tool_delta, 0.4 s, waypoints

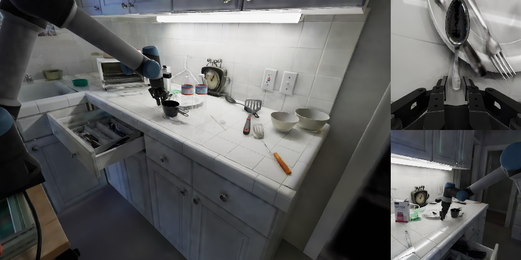R -190 382 1042, 9 98 15, 87 0 -50, 24. Camera 620, 1 47 88, 100 -2 0

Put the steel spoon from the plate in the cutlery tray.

R499501500500500499476
